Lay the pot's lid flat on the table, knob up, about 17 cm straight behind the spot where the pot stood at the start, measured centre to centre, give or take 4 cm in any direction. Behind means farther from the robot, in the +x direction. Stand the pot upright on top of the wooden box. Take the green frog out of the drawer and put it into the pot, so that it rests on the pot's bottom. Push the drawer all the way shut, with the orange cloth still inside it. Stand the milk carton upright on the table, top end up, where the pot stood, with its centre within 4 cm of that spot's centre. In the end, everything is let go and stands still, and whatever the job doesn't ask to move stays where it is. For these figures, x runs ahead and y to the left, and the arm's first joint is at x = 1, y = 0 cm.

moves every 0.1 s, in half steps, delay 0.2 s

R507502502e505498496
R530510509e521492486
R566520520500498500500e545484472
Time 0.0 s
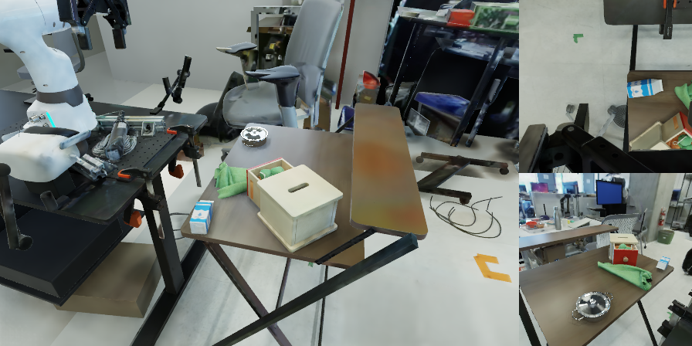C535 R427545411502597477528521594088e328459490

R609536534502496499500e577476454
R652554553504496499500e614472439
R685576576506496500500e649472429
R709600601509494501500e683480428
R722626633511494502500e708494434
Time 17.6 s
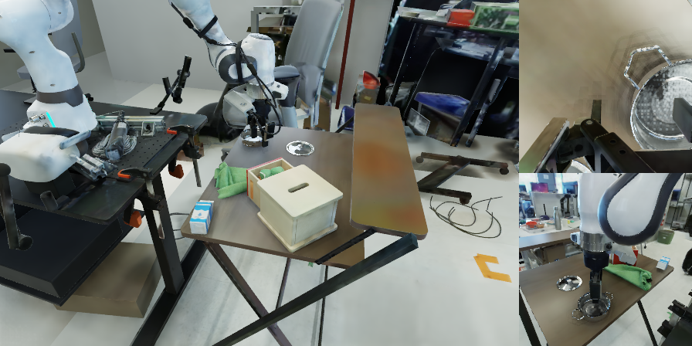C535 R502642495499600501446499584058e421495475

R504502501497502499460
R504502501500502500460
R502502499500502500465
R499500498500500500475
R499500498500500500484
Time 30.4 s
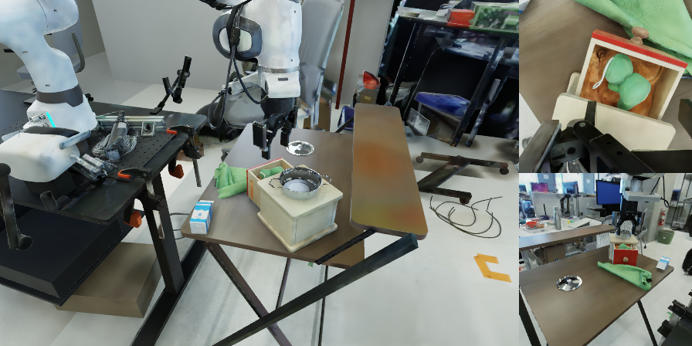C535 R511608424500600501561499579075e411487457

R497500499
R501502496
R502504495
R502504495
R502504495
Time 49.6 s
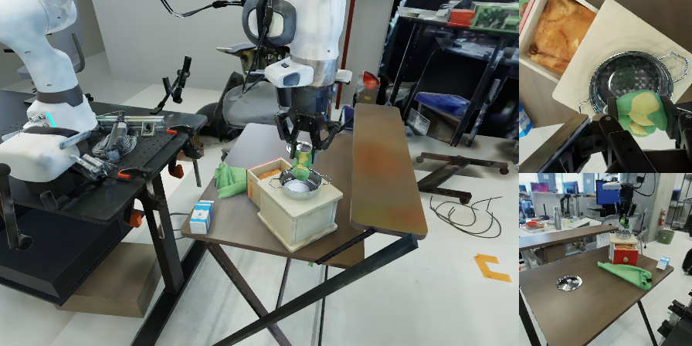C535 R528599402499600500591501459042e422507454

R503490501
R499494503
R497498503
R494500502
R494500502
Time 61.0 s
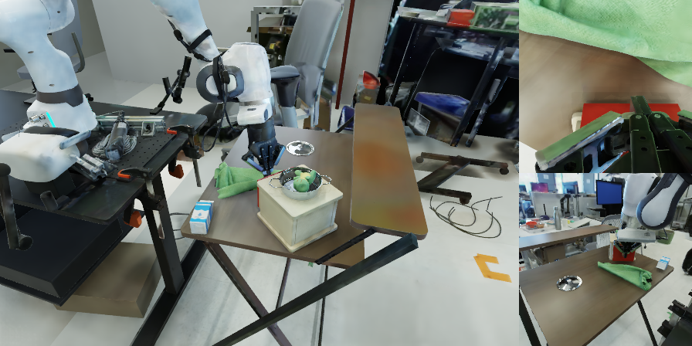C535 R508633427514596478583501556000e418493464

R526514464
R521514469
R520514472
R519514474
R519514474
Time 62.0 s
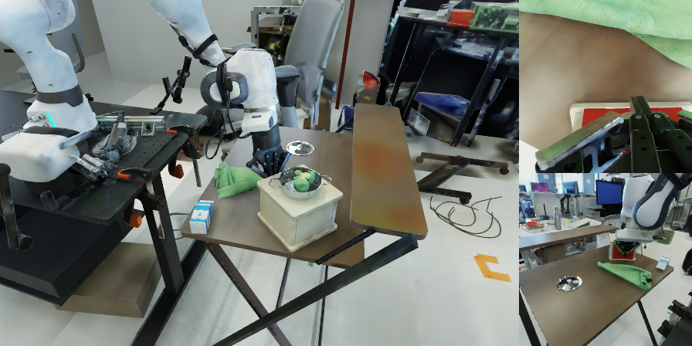C535 R512636422514597478584500554000e420497462

R501494502
R498494501
R498494501
R498494501
R498494501
R498494501
R498494501
R498494501
R481484519
R462474538
R436472535493512498540
R414472521484524497540
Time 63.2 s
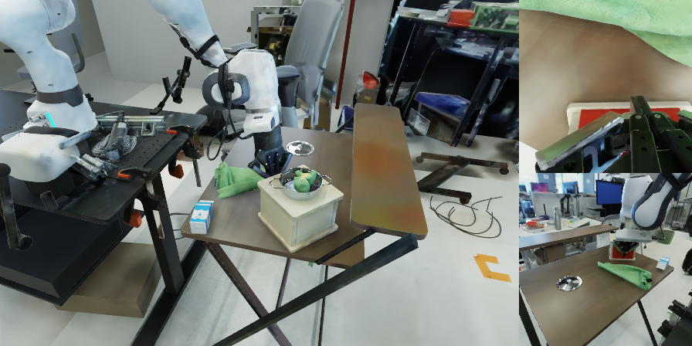C535 R511634424514597478584500554001e419495465

R397478502477534493540
R390484489474538492540
R388488482473540490540
R388488477473540490534
R392488474473540488525
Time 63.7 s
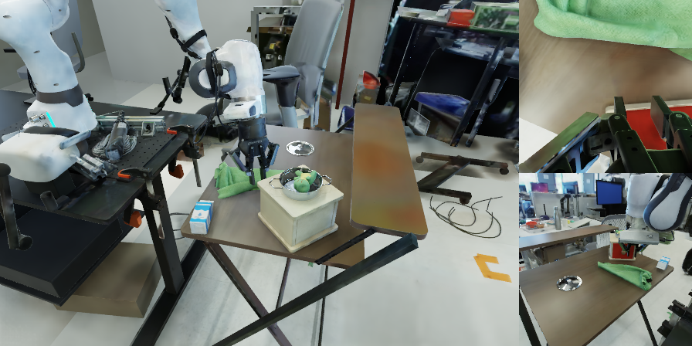C535 R496630422510592462593505535042e417490479

R394488475473540488517
R426496483480528490508
R435500482480524492500
R442502480480522492500
R443502475480522492500
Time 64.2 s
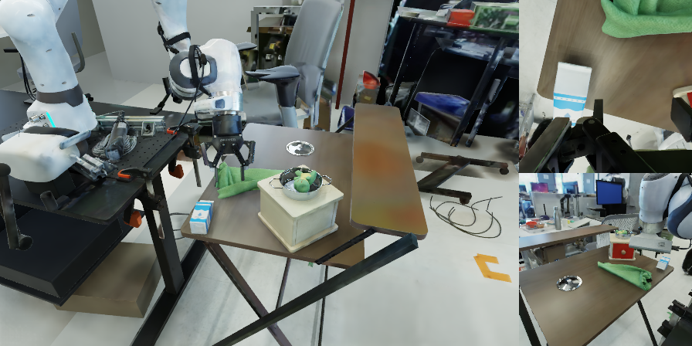C535 R480628418503585448599505513064e416489495

R458504483485516493500
R465504485487514494500
R470504487489512493500
R471502485489512493500
R472502486490510495500
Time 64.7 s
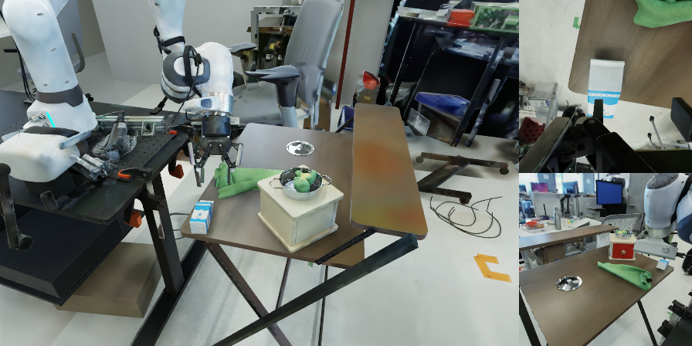C535 R472627415499581441600503502064e415491502

R475502490490510495500
R478502491492510494500
R478502491492510494500
R478502491492510496500
R483502493492506496500
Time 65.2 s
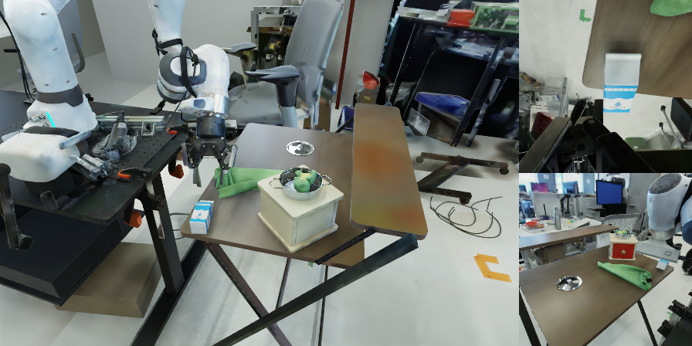C535 R468627414496578438600501496064e415492506

R489502493495504498500
R492502496495502498500
R494502496
R497500497
R497502497
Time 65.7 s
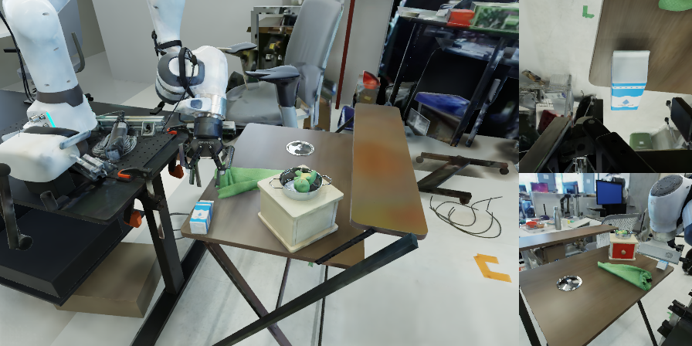C535 R467627413496577437600501495064e415493508

hold
hold
hold
hold
hold
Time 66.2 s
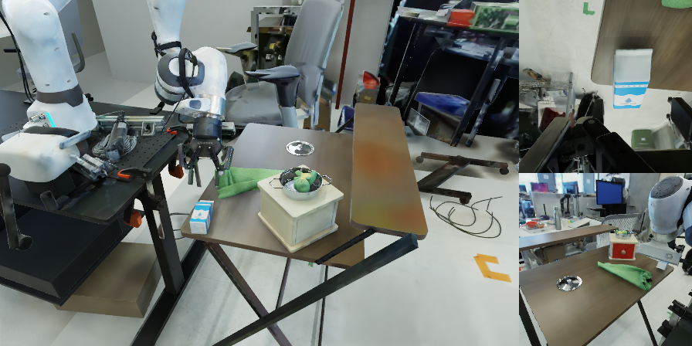C535 R466627413496576436600500494064e415494509

hold
hold
hold
hold
R499522484
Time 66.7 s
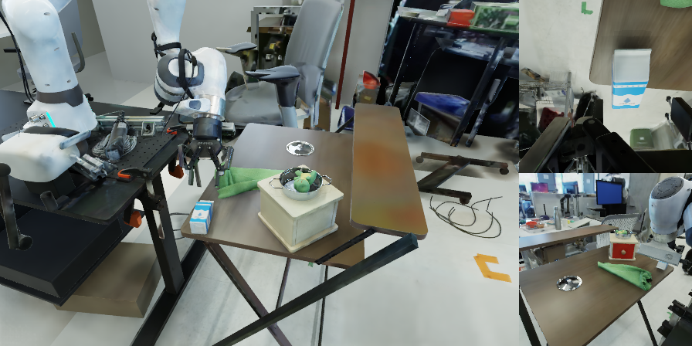C535 R467627412496576436600500494064e417496508

R496546465
R494566447
R497582436
R503576442
R511564452
R514548468
R516536480
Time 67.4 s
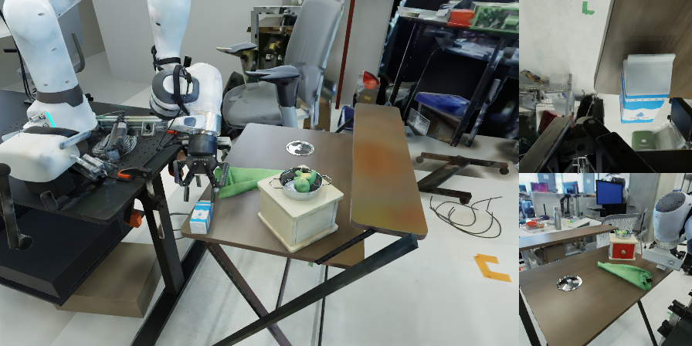C535 R464638403496576436600500494064e422504505

R516524490
R513518495
R512514498
R510514499
R508514499
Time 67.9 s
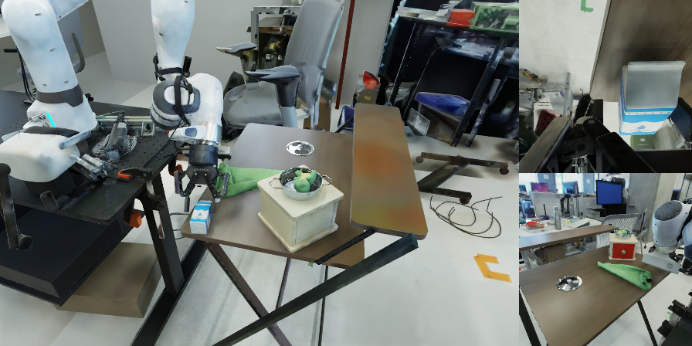C535 R465640401496576435600500494064e425508503

R506512498
R503508497503500501460
R501504497501500502460
R502500499501500502460
R500498500499498503460
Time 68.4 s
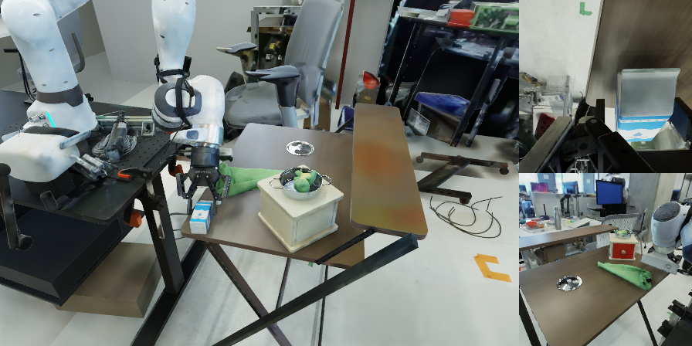C535 R466642401497577436600499494046e425508502

R498498501499498503460
R496498501499498503463
R496498501499500503463
R496498501499500503463
R496498501
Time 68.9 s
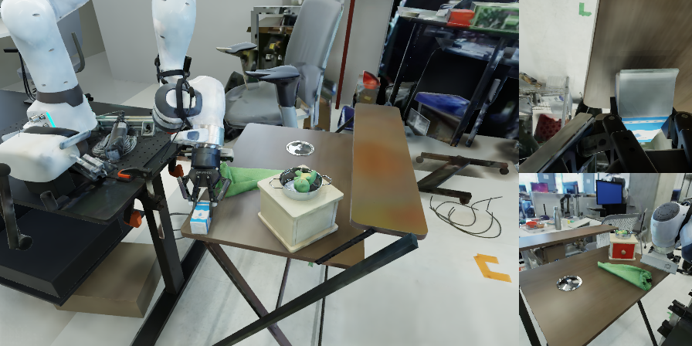C535 R466642401497577436600500494037e425508501

R496498501
R496498501
R496498501
R496480501
R498462501
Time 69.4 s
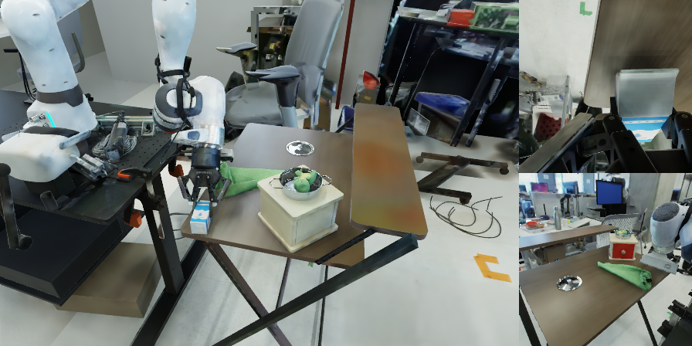C535 R466642401496577436600501494037e425508502

R498436501
R499412503
R496424508
R492446513506500498490
R488470515506500498490
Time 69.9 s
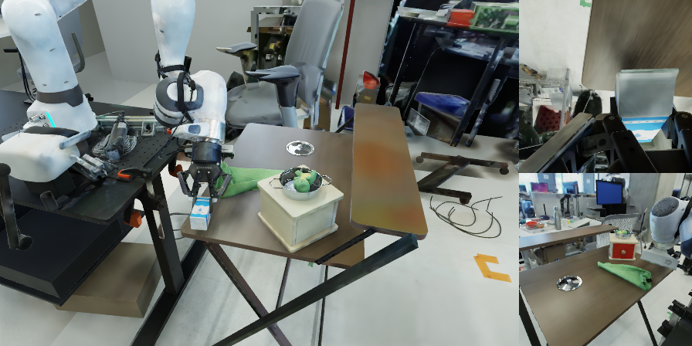C535 R467633399496575434600501495037e423505503

R489484510
R489488506
R493488505
R498488505
R499490504
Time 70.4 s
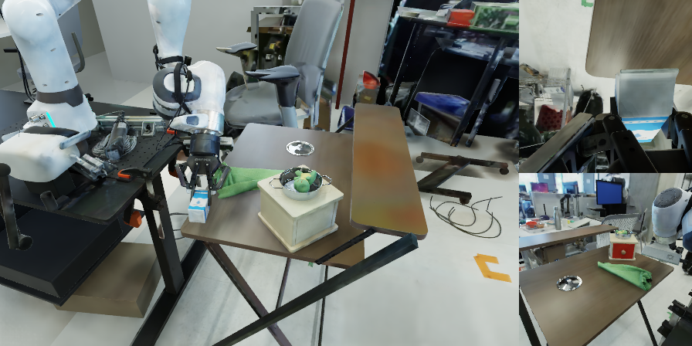C535 R466631400495576435600501494037e421501503

R501492504
R503496501
hold
R502502499
R501504497
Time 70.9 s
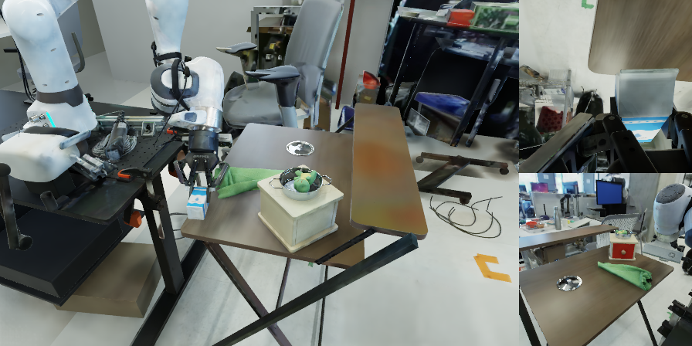C535 R465630401496577436600501494037e420499503

R501504497
R503504497
R503504497
R503504497
R503504497
R503504497
R510494524511502496490
R518484551523504494490
R520480559525506493490
R522470577536508494490
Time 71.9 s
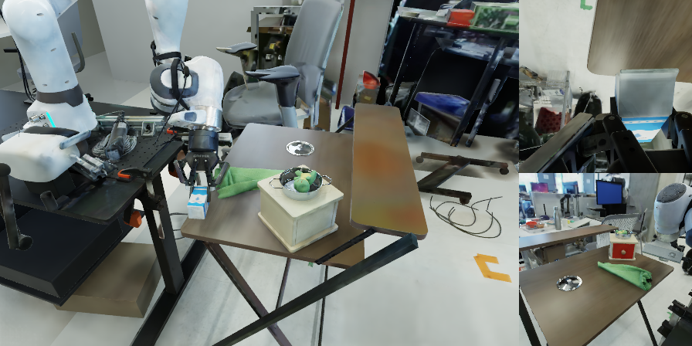C535 R466630403497578437600500495037e419496501

R517462587540510494490
R514464588540510494490
R514460595544510493490
R512462602547510494490
R505468595543510496490
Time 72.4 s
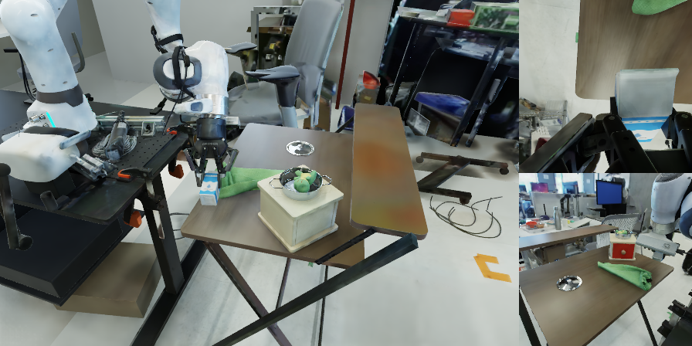C535 R473626417501589454600495492037e412484490

R507468599545508495490
R508470603545508495490
R505474594541508496490
R506476597541508496490
R506478602543508496490
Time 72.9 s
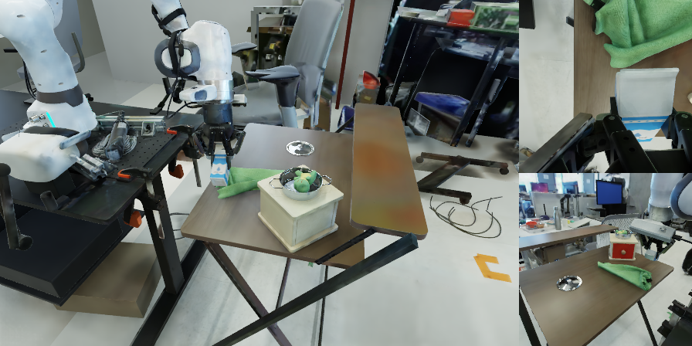C535 R478622431504597475599492487037e405475480

R503482594539508497490
R504484596542506498490
R505486600544506498490
R504488592540506499490
R510488596541506496490
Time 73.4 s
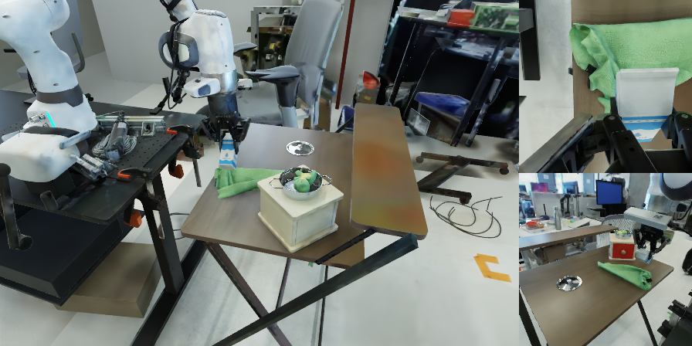C535 R481619446509600497598491481037e400472474

R514490601541506496490
R514492597539506497490
R518496600542506498490
R521498605546506497490
R521500598543506496490
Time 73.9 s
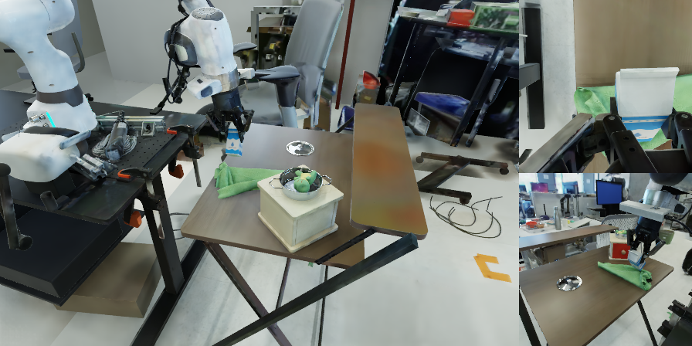C535 R485618463514597520597491476037e399471469

R526506601543506496490
R528512605545506495490
R526516601543506496490
R530518604545506495490
R532520605547506494490
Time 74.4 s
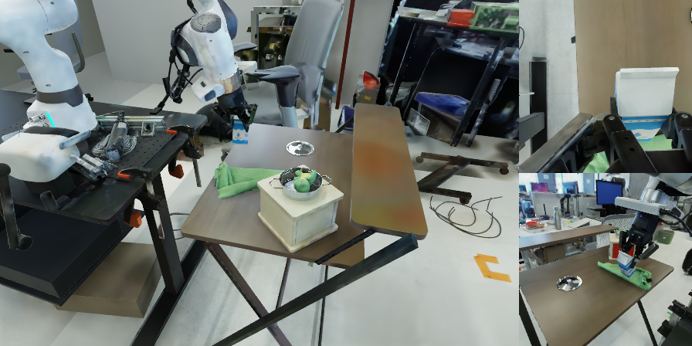C535 R489618478519590539595492471037e401474466

R533518601545506495490
R535520602547506494490
R537522606549506494490
R535520602545506495490
R533532590540506494490
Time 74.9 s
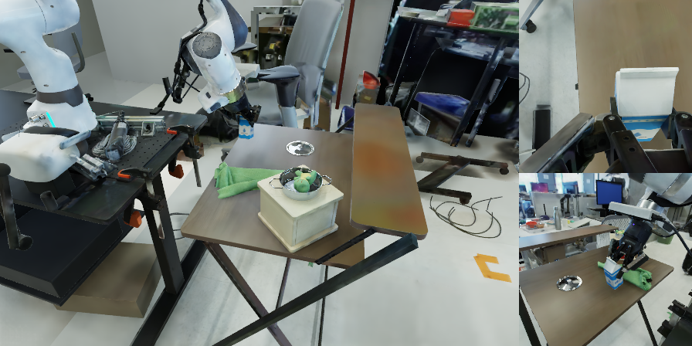C535 R492620492523580556595495468037e405479461

R531538578537506496490
R527540567532506495490
R523534555527506497490
R521532543522506497490
R518526534516506499490
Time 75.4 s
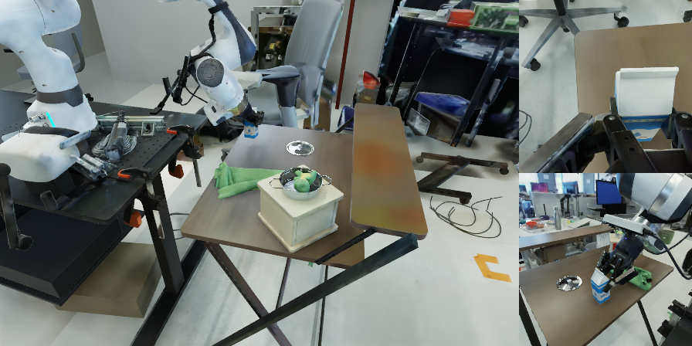C535 R495627502526570567594498466037e411487456

R516520528515504499490
R514518527513504500490
R511516526511504501490
R508512525511504501490
R508514523511504501490
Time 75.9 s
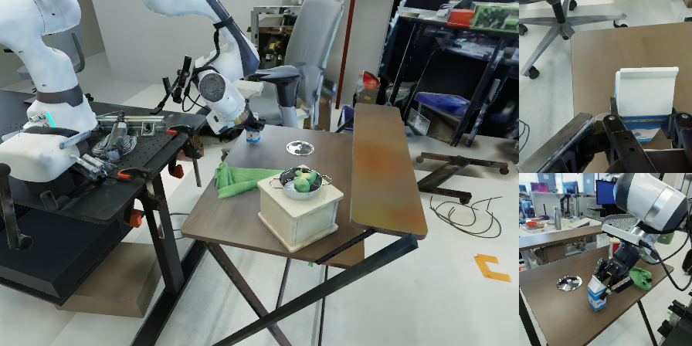C535 R496632504527567569594498466037e414493453

R508516523509504501490
R507514521509506501490
R507510521509506501490
R507506519508506499490
R507504519506504500490
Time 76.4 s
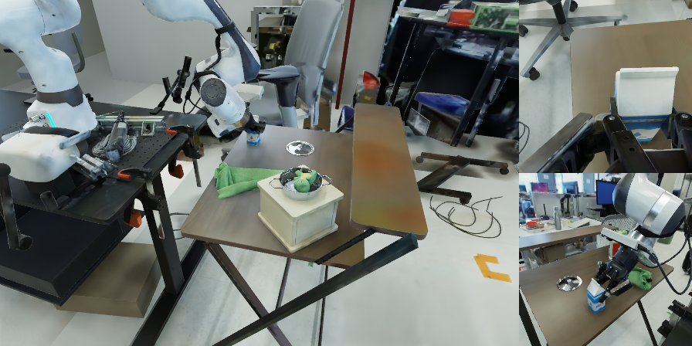C535 R496634504527567570594499466037e415495452

R507504519506504500490
R507504519507504502490
R506504517507504502490
R503504514504502501540
R501504510504500501540
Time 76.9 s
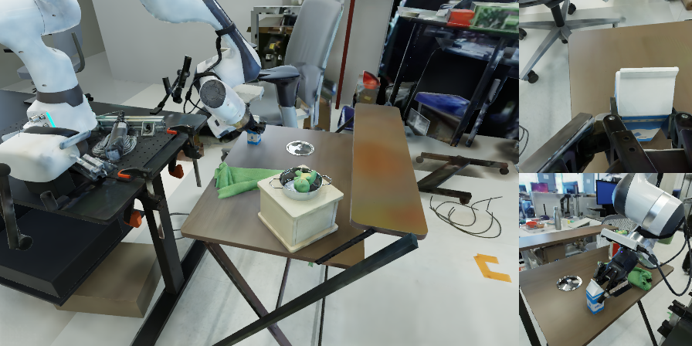C535 R497634505528565570593499464037e416496452

R498504507503500501540
R499500503502500499535
R501494502500500500526
R502492499500500500517
R502490499500500500508
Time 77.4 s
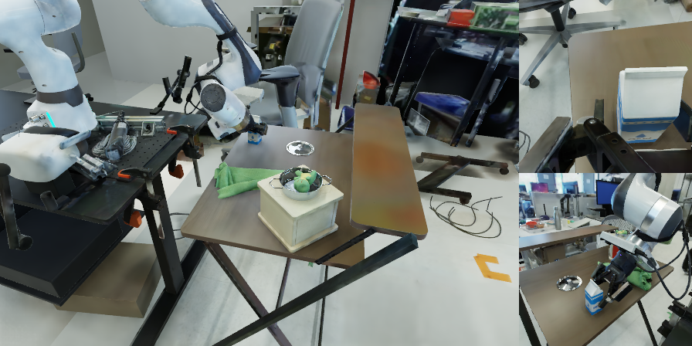C535 R497636507528564571593500463076e416497452

R499492498
R497494499
R496494499
R496494499
R496496499
R496496499
R494498500
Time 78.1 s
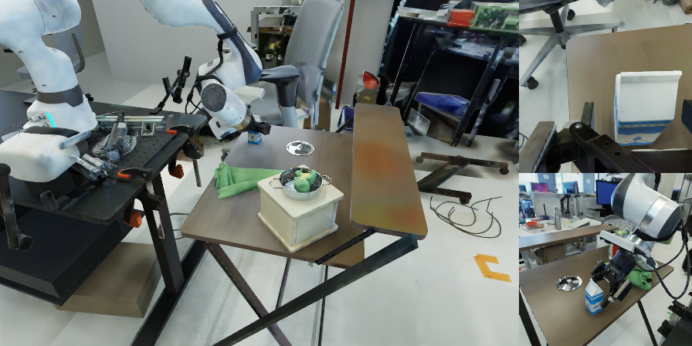C535 R498635507528564571593499464080e416497452

R494500500
R494500500
R496500499
hold
hold
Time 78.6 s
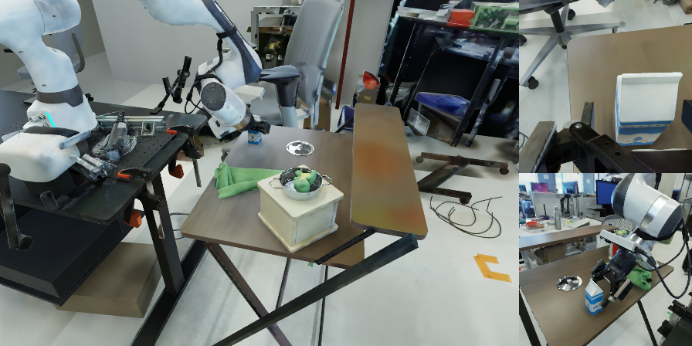C535 R497635507528564571593500464080e416497452

R492482477
R483464457
R476434436
R469408424
R465390423
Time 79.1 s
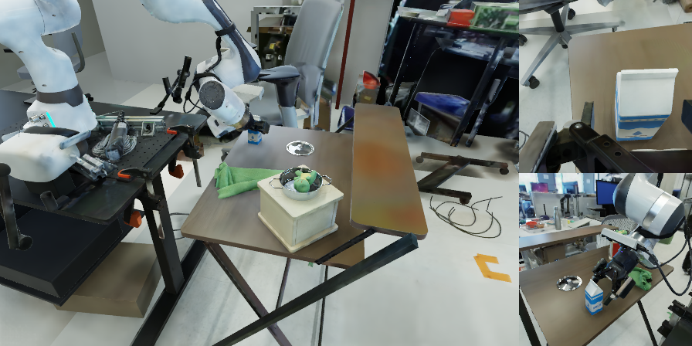C535 R497630502529564571593500462080e412491452

R460380427
R464414451
R469450473496494501500
R476484491497494503500
R481504500499494503500
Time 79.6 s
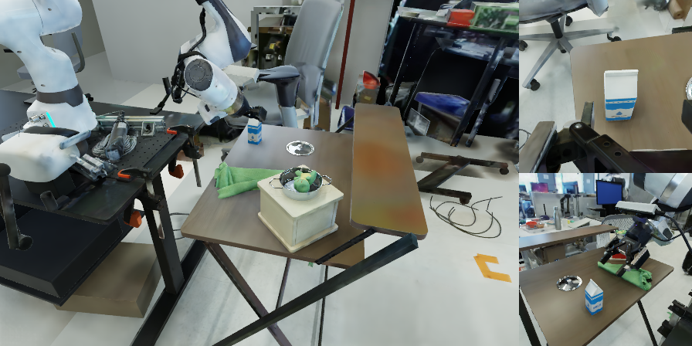C535 R493613491530564571592499461080e403480453

R487510500
R493510498
R499506496
R503504497
R505504496
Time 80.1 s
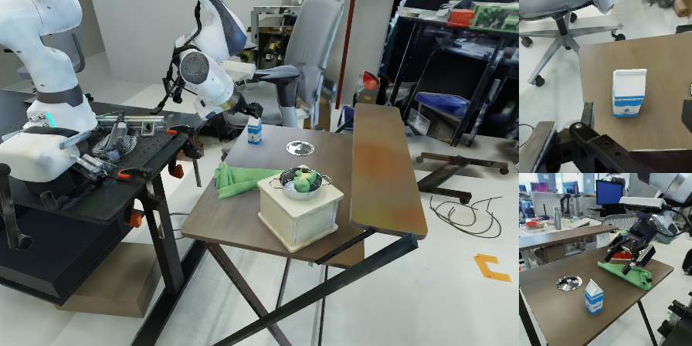C535 R491613492528565571593500464080e401478454

R506504498
R507502502
R510500503
R510500503
R507500502
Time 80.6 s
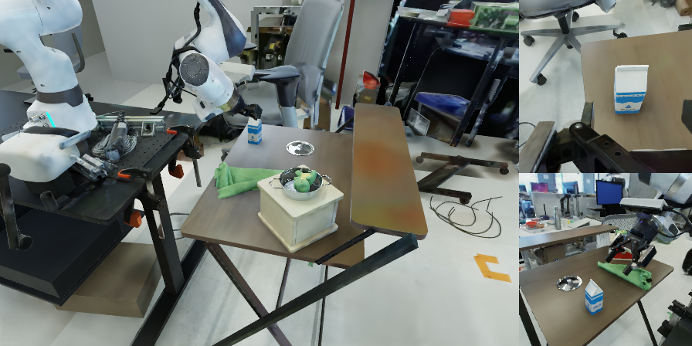C535 R491614491528564572593500464080e401479453

hold
hold
hold
hold
hold
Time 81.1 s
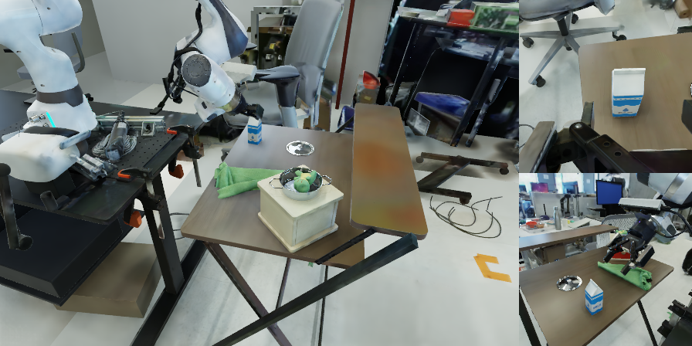C535 R492613492528564572593500464080e402479453

hold
hold
hold
hold
hold
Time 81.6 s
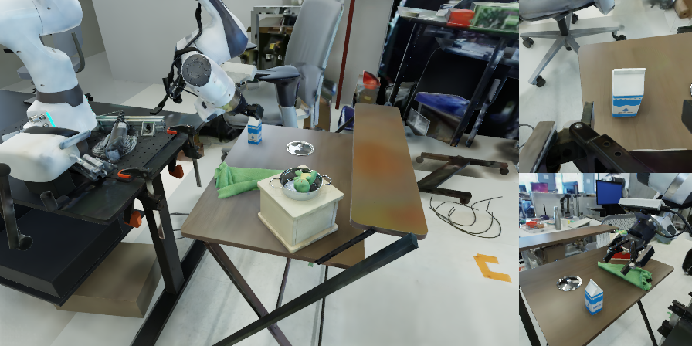C535 R492613492528564572593500464080e402479453

hold
hold
hold
hold
hold
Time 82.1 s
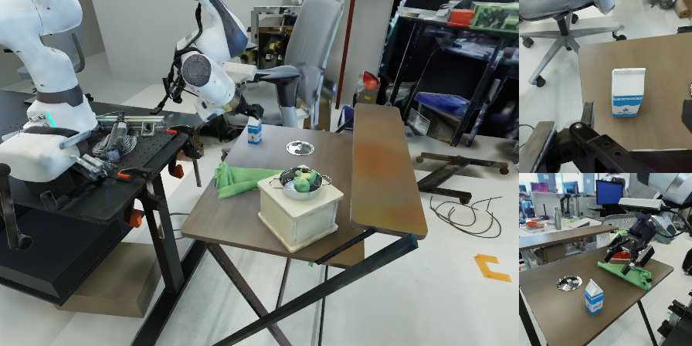C535 R492613492528564572593500464080e402479453

done
